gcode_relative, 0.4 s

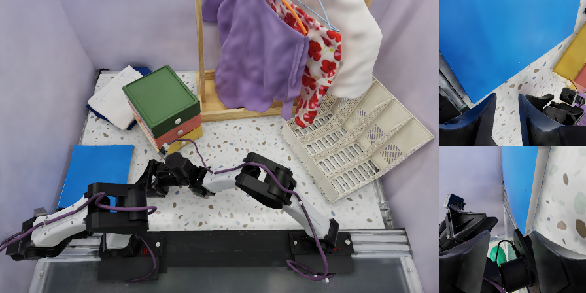R 167 293 74, 7 95 -32, 2 -32 -95, 55. L 86 411 90, 65 2 -76, 76 -12 64, 29. Camera -157 31 973, 48 -1 -88, -1 -100 1

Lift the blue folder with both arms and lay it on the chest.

T1 G91 G1 X-0.3 Y-2.0 Z-0.5 A0.0 B-0.2 C-0.1 S56.2
T2 G91 G1 X-40.2 Y14.0 Z-16.5 A-4.6 B0.1 C5.5 S23.9
